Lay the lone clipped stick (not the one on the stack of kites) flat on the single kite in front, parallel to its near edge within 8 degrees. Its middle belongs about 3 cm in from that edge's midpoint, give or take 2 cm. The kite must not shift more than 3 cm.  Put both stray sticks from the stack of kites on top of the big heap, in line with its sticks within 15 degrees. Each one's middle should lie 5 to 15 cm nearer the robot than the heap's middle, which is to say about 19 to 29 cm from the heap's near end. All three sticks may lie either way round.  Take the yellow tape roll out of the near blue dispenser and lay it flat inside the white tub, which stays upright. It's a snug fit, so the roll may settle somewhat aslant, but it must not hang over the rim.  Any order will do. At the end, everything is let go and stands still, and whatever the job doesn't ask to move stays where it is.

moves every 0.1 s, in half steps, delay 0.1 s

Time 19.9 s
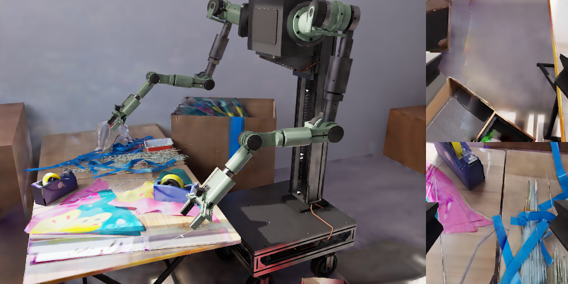C521 R368657717432568471457496590077e493612778 L475671519434569470460501591077e603613574 E500556

B520504505
B520504504
B520504504
B520504505
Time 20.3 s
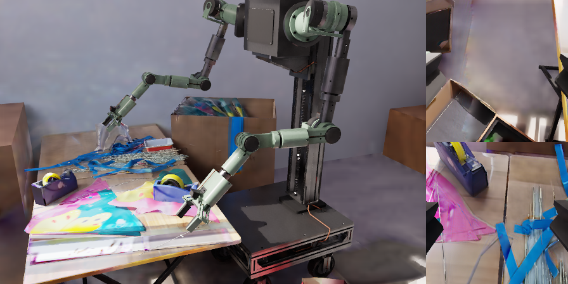C521 R363657713433568471457496590077e487612774 L473671515435569470459501591077e600613572 E500556

B520504505
B520504505
B520504505
B520504505
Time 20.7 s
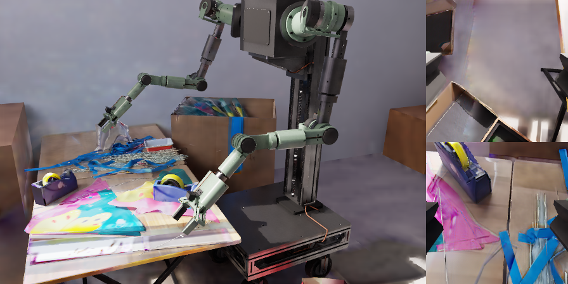C521 R359657708433568470456496590077e483612771 L470671511435569469458501591077e597613569 E500556

B520503505
B520503504
B520503505
B520504505
